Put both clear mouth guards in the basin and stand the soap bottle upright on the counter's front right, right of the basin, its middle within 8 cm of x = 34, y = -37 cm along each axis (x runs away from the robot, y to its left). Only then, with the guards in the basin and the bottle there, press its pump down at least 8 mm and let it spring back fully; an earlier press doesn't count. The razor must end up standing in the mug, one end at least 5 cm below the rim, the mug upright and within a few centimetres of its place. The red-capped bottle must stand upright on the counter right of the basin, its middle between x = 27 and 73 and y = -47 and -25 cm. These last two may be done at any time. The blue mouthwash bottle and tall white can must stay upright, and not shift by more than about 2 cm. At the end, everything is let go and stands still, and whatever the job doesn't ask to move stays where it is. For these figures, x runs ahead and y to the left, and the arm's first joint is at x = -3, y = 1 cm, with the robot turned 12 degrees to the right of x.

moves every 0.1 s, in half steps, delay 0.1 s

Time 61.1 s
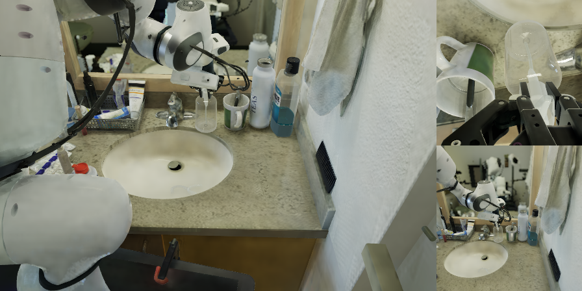C540 R493646489509594533403500526024e447529374

R498448462
R499452468
R496464474
R498476478
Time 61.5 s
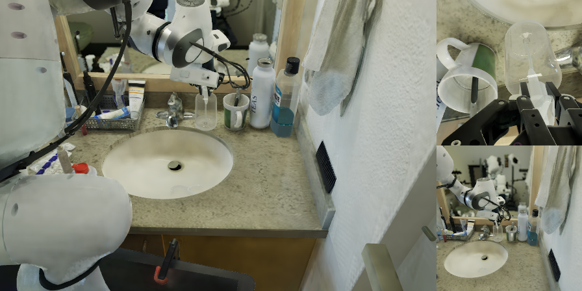C540 R493641487508594534404499527024e447526371

R500486482
R501488484
R501488486
R501486488
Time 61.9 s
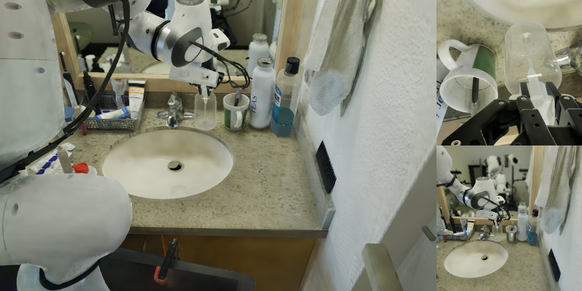C540 R493640486508594534404499527024e446525370

R499490490
R499494494
R498498496
hold
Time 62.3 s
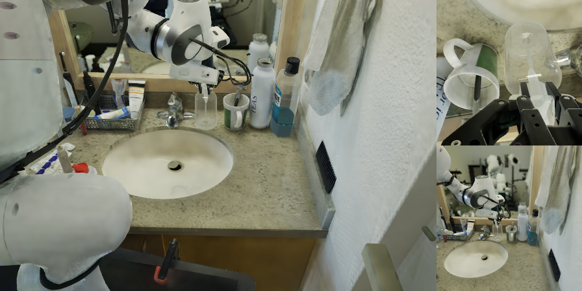C540 R493639485509594533403500525024e446524369

hold
hold
hold
hold
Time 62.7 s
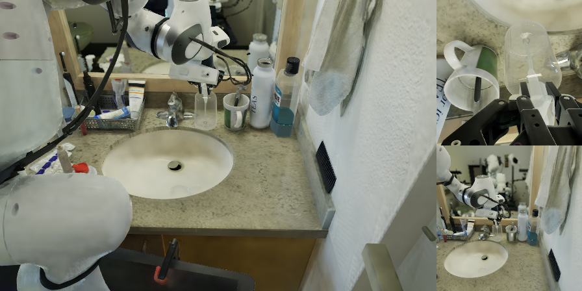C540 R493639484509594533403500526024e446524369

hold
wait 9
R513494469500496500490
R526488436500492500490
R547478386500484500490
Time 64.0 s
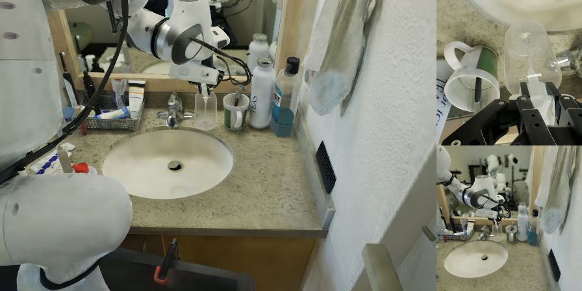C540 R494639483509594532403500526024e447522367

R558466345502476500490
R563458317504468500490
R556454306506466501490
R546456305508462503490
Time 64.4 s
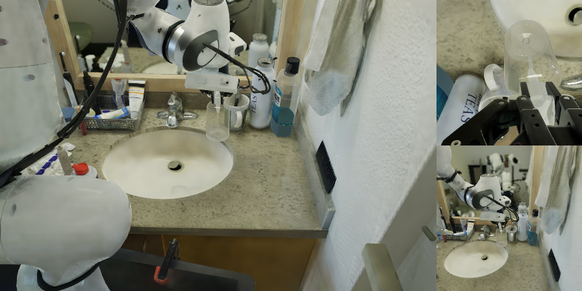C540 R507636461506595530401502515024e452516356

R538462309508462503490
R534470310508460505490
R534478310508460505490
R537488313508462505490
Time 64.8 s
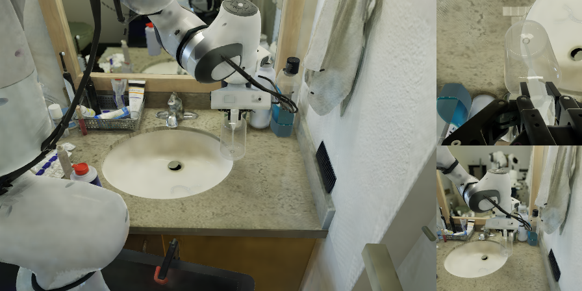C540 R516633438501595531400501500024e455509340

R539496317508464503490
R534518332510466503490
R528536350510470503490
R514550395508476503490
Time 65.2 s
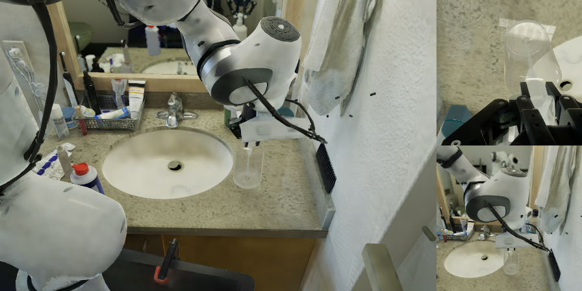C540 R526634410495595530401500485024e456507327

R504556434508480501490
R495550471506486501490
R495546491504490498490
R500538498504494498490
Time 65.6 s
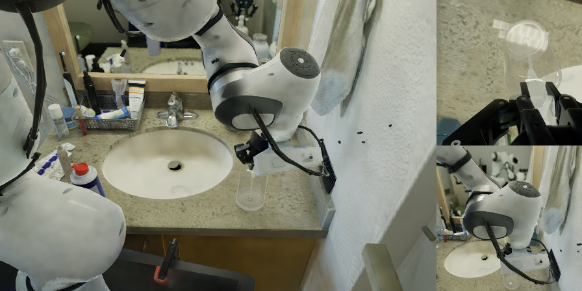C540 R527642399491594532403498476024e458507326

R502530502504496496490
R506518505504496496490
R508512505505498494490
R509506507505498494490
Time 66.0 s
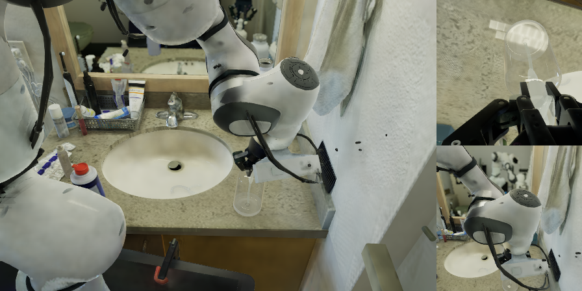C540 R526645398489594531403497475024e459507329

R509504507505498494490
R509504507505498494522
R509504507505498494522
R508504505503500494522
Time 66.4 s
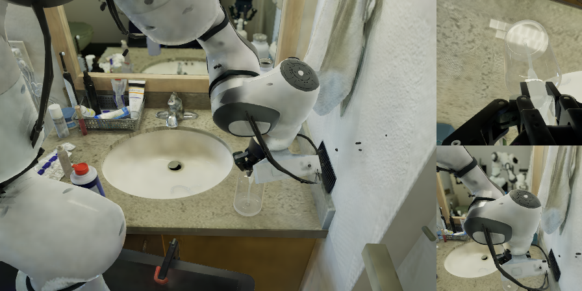C540 R526645398490594532403498475028e459507329

R506506505500500496514
R502506502500500498505
R500504500
hold
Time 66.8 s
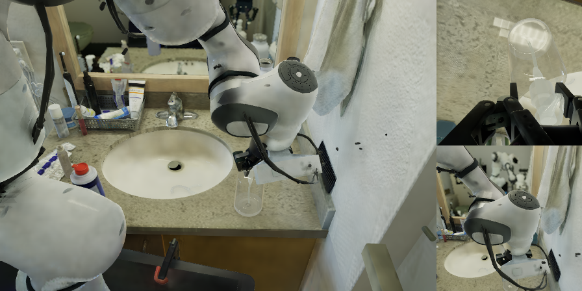C540 R527645399491594533403500474046e459508330

hold
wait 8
R500472496488500497500
R501442492474500494500
R497424492459502490500
